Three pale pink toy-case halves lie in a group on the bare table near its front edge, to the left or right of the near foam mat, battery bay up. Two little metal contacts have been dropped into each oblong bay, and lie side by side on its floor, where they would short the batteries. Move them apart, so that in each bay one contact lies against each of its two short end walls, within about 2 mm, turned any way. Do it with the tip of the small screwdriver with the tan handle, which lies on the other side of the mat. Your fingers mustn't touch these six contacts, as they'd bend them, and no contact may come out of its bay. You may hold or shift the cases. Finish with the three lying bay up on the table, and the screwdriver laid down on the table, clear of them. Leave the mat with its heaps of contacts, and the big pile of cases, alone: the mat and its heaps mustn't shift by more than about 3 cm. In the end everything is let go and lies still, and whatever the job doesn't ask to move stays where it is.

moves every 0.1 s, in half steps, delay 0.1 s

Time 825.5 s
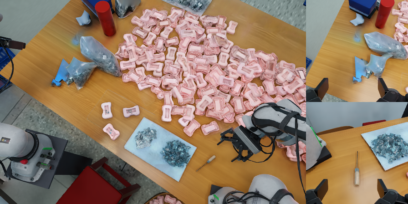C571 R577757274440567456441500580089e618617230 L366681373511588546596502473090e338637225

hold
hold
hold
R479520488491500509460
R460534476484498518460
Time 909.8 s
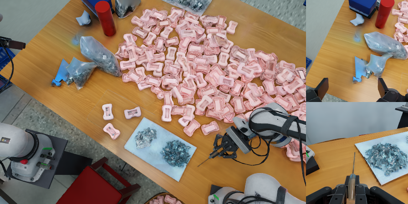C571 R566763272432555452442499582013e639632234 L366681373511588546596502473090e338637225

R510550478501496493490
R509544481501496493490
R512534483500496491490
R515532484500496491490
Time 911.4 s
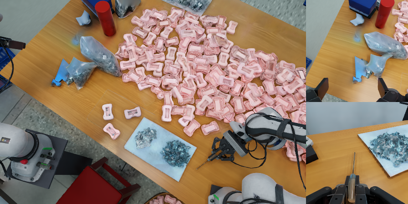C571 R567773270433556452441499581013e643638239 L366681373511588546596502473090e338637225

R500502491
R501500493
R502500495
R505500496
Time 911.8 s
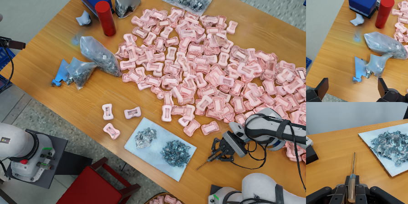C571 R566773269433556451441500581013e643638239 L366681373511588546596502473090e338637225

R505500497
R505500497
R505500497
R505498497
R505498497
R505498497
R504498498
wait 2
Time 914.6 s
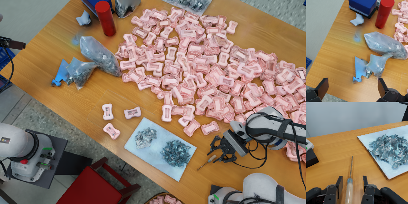C571 R566768271433557452441500581040e641634236 L366681373511588546596502473090e338637225

R527390501
R527392501
R521426502
R515458504
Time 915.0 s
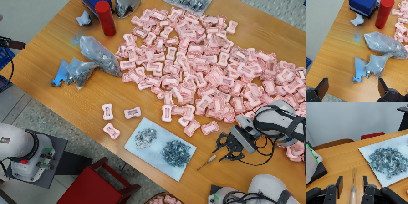C571 R569752271435558451441502581040e632625225 L366681373511588546596502473090e338637225

R508482507
R502488510503500507500
R501490513504500505500
R503492512
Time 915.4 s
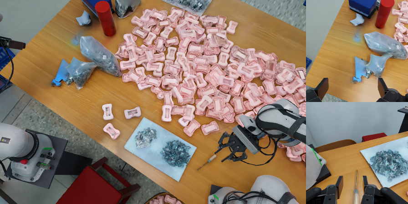C571 R570749270435558451441502581040e628622222 L366681373511588546596502473090e338637225

R505492511
R504494509
R503496507
R502498504
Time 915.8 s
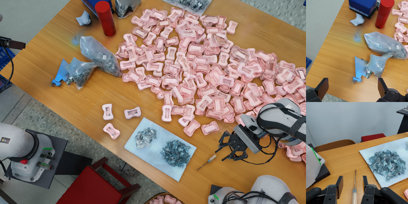C571 R570748271434558452441501581040e628622222 L366681373511588546596502473090e338637225

hold
hold
hold
hold
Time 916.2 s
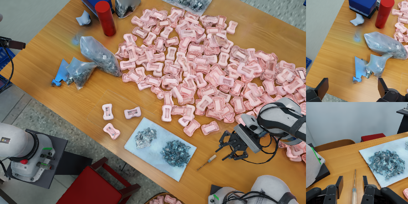C571 R570748272434558452441501581040e628622222 L366681373511588546596502473090e338637225

hold
hold
hold
hold
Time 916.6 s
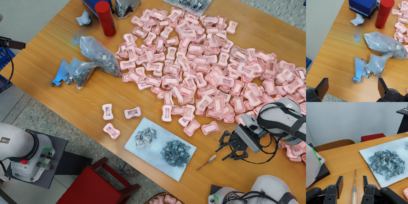C571 R570748272434558452441501581040e628622222 L366681373511588546596502473090e338637225

hold
hold
hold
hold
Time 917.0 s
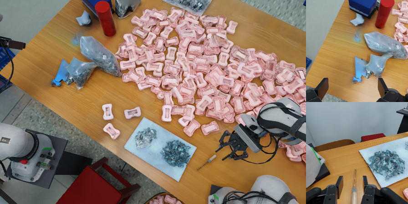C571 R570748272434558452441501581040e628622222 L366681373511588546596502473090e338637225

hold
hold
hold
hold
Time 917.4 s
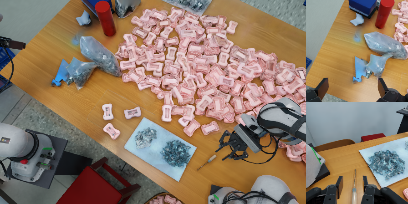C571 R570748272434558452441501581040e628622222 L366681373511588546596502473090e338637225

done
